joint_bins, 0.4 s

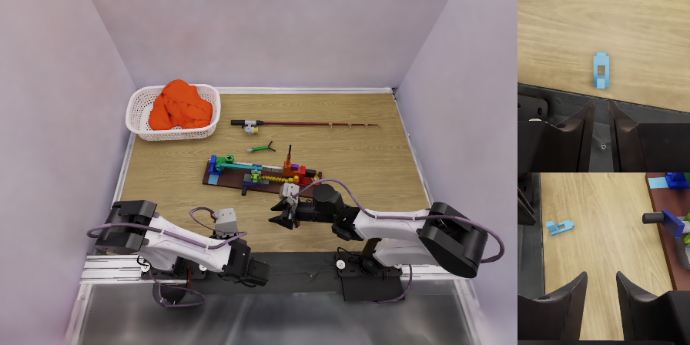R joints 54 69 15 34 -23 -8, 142 -4 96, 20 93 -31, 98 -21 0, 32. L joints -101 82 45 -72 -39 -118, 52 133 63, 66 12 -74, 18 -98 0, 16. Camera -183 49 938, 49 -1 -87, -1 -100 1

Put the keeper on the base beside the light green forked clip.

128 128 128 128 128 128 96 128 128 128 128 127 128 44
